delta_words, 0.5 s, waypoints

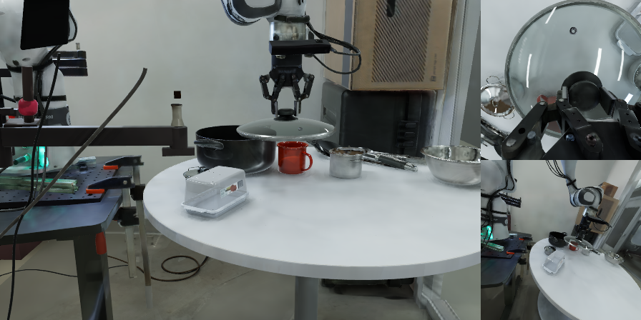R 113 151 1077, 1 100 -1, -99 1 -13, 44. Camera 346, 0 25 97, 100 0 0

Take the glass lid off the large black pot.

R right 54 down 21 near 65 ccw 2 tipleft 1 close 41
